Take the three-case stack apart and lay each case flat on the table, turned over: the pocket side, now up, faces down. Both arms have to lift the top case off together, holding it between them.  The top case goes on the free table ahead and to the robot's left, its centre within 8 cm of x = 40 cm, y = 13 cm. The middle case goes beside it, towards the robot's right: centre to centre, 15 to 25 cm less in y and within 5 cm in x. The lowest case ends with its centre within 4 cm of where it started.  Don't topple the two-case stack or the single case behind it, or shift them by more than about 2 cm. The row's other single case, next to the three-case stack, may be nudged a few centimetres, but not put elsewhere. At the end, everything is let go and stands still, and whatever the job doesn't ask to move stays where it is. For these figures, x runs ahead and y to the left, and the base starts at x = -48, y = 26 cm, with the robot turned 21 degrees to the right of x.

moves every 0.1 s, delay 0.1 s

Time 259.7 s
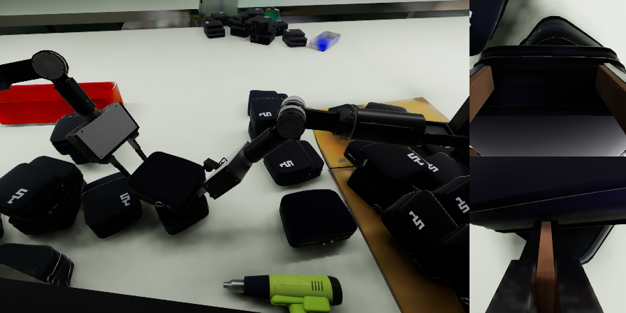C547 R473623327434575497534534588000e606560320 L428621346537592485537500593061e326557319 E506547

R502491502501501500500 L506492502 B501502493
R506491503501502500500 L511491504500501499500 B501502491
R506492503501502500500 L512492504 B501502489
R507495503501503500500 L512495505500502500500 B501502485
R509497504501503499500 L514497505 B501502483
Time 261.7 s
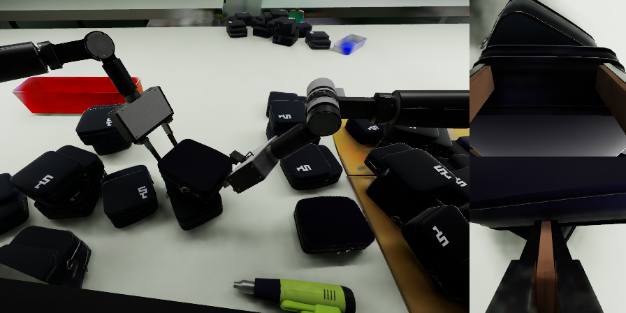C547 R492620337440579513550525583000e620545320 L451617363533592480552500585061e351552340 E506547

R509499504502503499500 L515499505500503500500 B501501446
R509498504 L514499505499502499500 B500501446
R506498503501501500500 L511499503 B499501446
R506499503501502499500 L511499502500502500500 B499500447
R507499503501503499500 L513499504 B498500448
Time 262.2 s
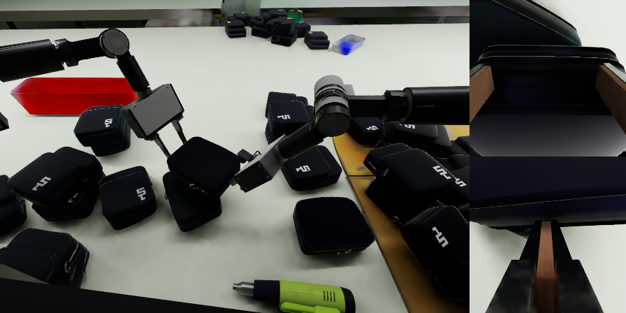C547 R499624341442580516552522582000e625546324 L459621368533592479554500584061e361556343 E506547

R508499504501503499500 L515500505500503500500 B497500449
R509499504502502499500 L515500505 B496500449
R509498504502502499500 L515500504499502499500 B495500450
R508498504501503499500 L514500504499503499500 B494500451
R506499503 L511499503 B493500451
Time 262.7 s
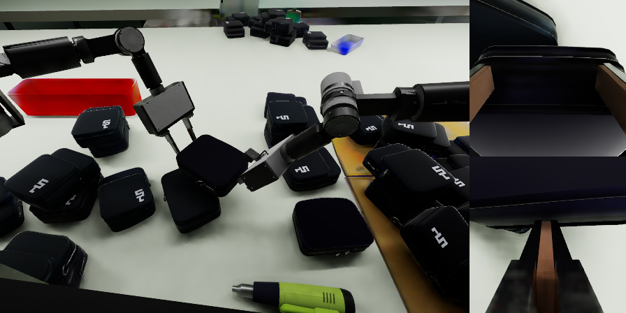C547 R505624343445581520557519580000e627542323 L465621372531592478558500581061e369556345 E506547

R506500503501501500500 L511500503500502500500 B493500451
R507500504501502499500 L513500504 B493500450
R508499504501503499500 L515500504499502500500 B493500449
R509499504502503499500 L515500504499503500500 B493500447
R509500504502502499500 L515501504 B492500444
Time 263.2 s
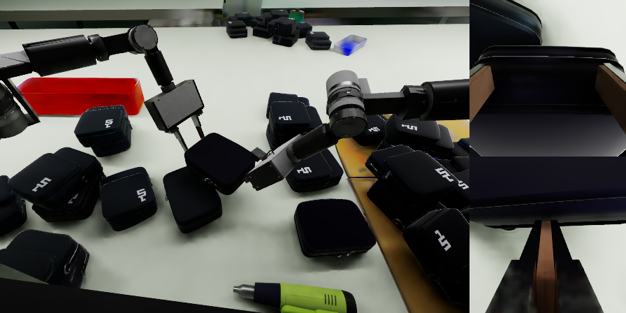C547 R509624344448582523561516578000e629539321 L471621375530592476561500579061e378556347 E506547

R509500505501502499500e505499499 L514501504500503499500 B490500442
R505500503 L508500502 B489500442
R504501503501502500500 L508502501500503500500 B490500446
R507503504501502499500 L512504503500504500500 B493500457
R508504504501502499500 L514505504500504500500 B496500471
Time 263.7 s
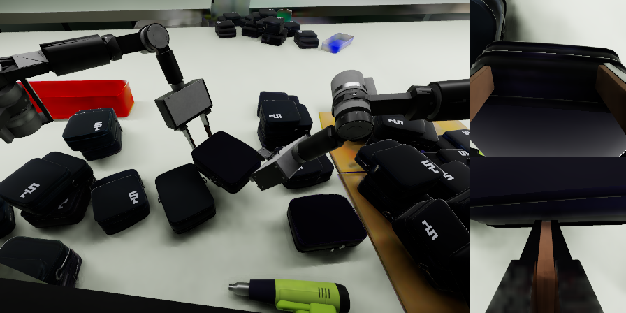C547 R510621343451583528566514574000e627534316 L475618376528592475566500575061e382552348 E506547

R508504504501503499500 L513505504500503499500 B498500483
R507503504 L511504503500503499500 B498500491
R506506503501502499500 L509507502
R505510503 L509510501500503500500
R504511503501501499500 L508511501
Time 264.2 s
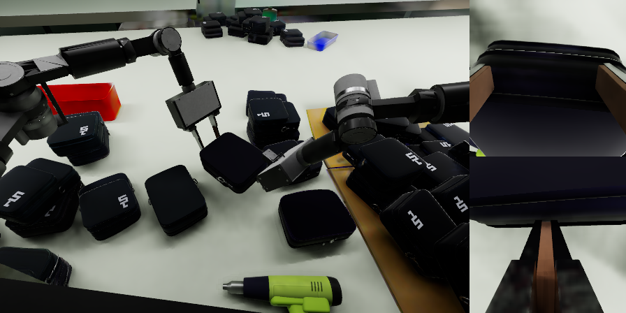C547 R513624339453583529567512573000e627533313 L478622373528593475567500575061e389554341 E506547

R505511503 L508511501
R503508502 L507508500500503499500
R502509502500501500500 L504510499
R501512502 L503513499
R500514501 L502514499
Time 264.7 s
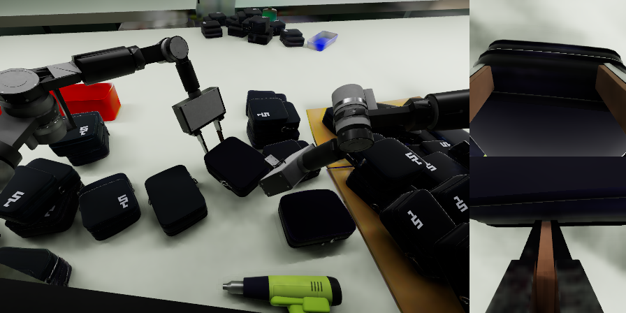C547 R515630340455584530568511573000e627536314 L480627374528593474568500573061e393558341 E506547

R500514501 L502513499
R500509501 L502509498
R500509501 L502510498
R499512501 L501513498
R499514501 L501514498
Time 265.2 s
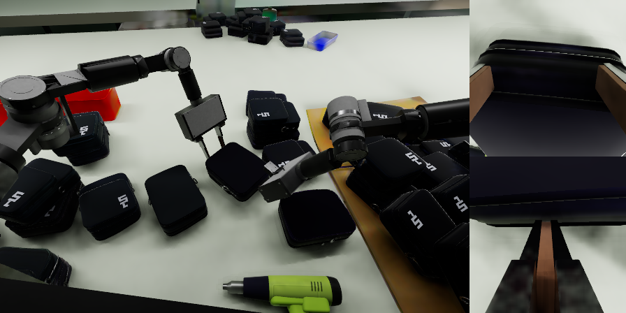C547 R515636340455584530568511573000e627539315 L481634374528593474568500573061e394561341 E506547

R499508501 L501508498
R500506501 L501506498
R500507502 L501508499
R499506502 L501507499
R499504501 L501506498
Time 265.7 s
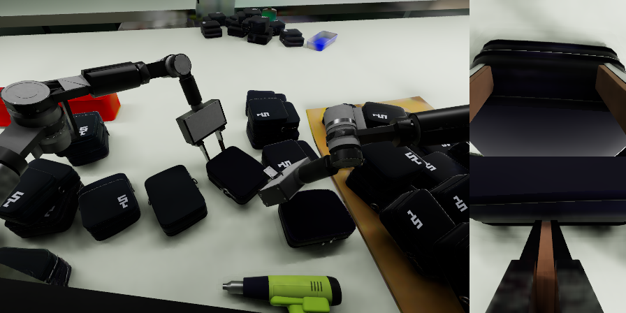C547 R515641340454584530568511573000e626542316 L481638374528592474568500574061e394563341 E506547

R500497500 L499500499
R501490499 L497494501
R502487499 L495490503
R502487499 L495488505
R502488499 L495488506
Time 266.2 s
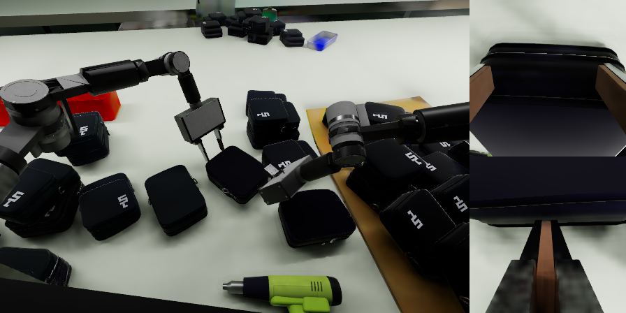C547 R515637340454584531568511573000e627540315 L479635375528592473569500572061e393562341 E506547

R502488499 L495488506
R501488498 L495489505
R501487499 L498488503
R501487500e504497498 L500486501
R501486500e504497498 L500486501
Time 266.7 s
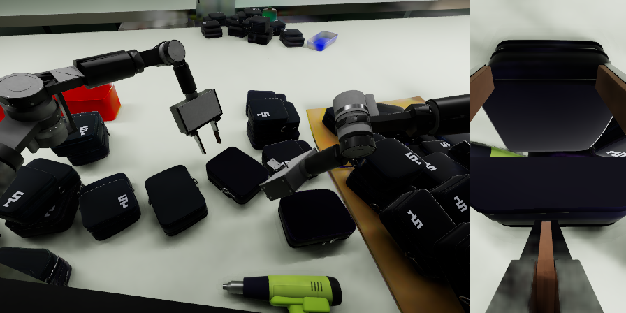C547 R516630339454584531568510573000e629536314 L477629377528592473569500572061e393559341 E506547

R500486499 L500486501
R501486499 L500486501
R501486499 L500486501
R501486500 L500485501
R500488500 L500487500
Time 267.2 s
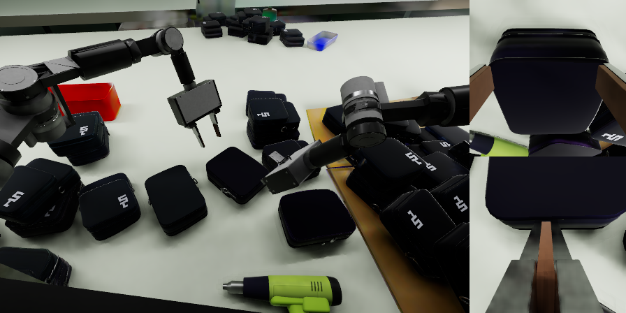C547 R517623339454584531568511573000e630533312 L477622377528592473569500572061e393555341 E506547

R500488500 L501488499
R501487500 L503487498
R501486500 L504486497
R500486500 L503486497
R500486500 L503486497
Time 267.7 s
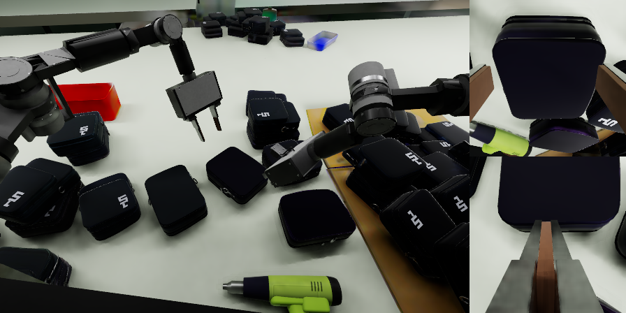C547 R517617338454584531568511573000e632529311 L478615376528592473569500572061e394551341 E506547

R500487500 L503487497
R500487500 L503487497
R500492500 L502492499
R500498500 L501498500
hold
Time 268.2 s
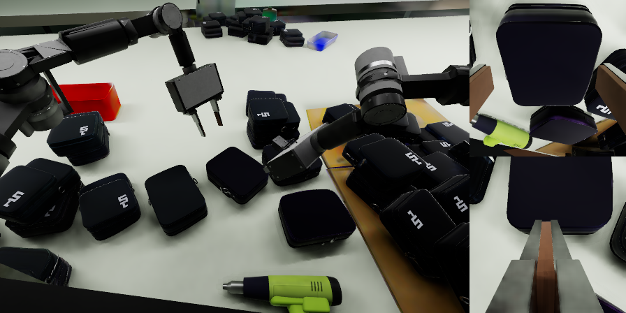C547 R517611338454583531568511573000e633526310 L479609375528592473569500572061e395548340 E506547

hold
R506501498500499499514
R511501496499498499510
R513502495498497499500
R511502496
R510501497499498499518
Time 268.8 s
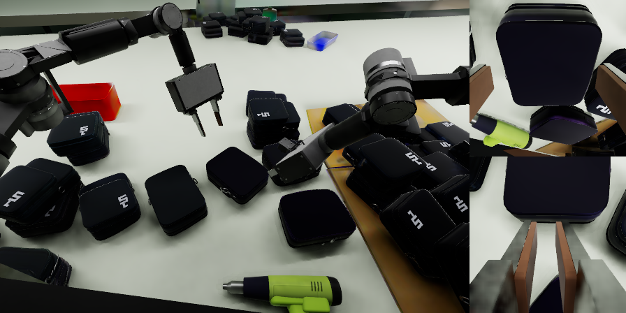C547 R521612337455585528566511575011e637527309 L479609375528592473569500572061e395548340 E506547

R512502496499497499518
R513502495499497499506
R513502495498497499500
R513502496498497499500
R513502496498497499500
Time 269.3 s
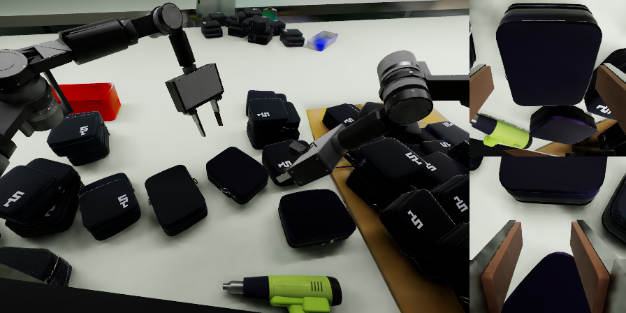C547 R528613334455586523561511578029e643528307 L479610375528592473569500572061e395548340 E506547

R513502495
R507501497
R508501497499498500519
R511502496499496499519
R513503496498497499507
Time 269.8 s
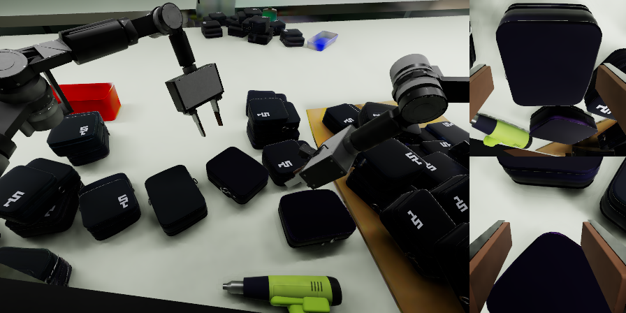C547 R533613332455587519558512581044e649530305 L479610375528592473569500572061e395548340 E506547

R513502495498497499500
R513502495499497499500
R513502495499497499500
R513502495498497499500
R507501498
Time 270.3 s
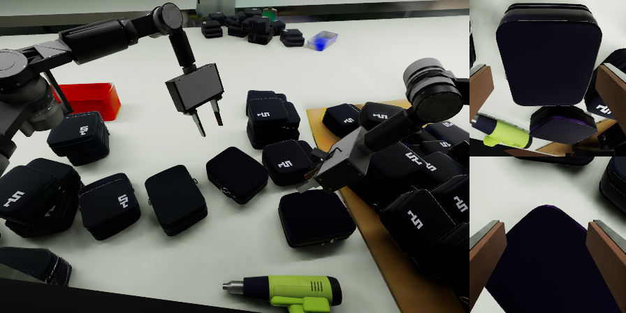C547 R540615329456589514553513584048e655532303 L479610375528592473569500572061e395548340 E506547

R507501498499499500519
R511502496499498499519
R513502495499497499506
R513502495498497499500
R513502495498497499500
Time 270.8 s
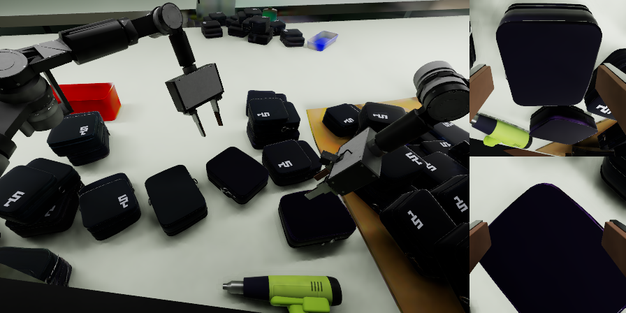C547 R547616327457590510549515586067e660534300 L479610375528592473569500572061e395548340 E506547

R513502496499497499500
R513502496499497499500
R507501497
R507501497499499500500
R512502496498498500500
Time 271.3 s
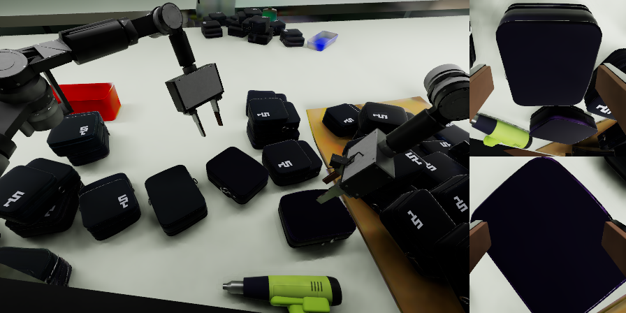C547 R552616325458590506546515588067e664536298 L479609375528592473569500572061e395548340 E506547

R514502495498497499500
R513502495498497499500
R512502496499497499500
R513502496499497499500
R513502495498497499500
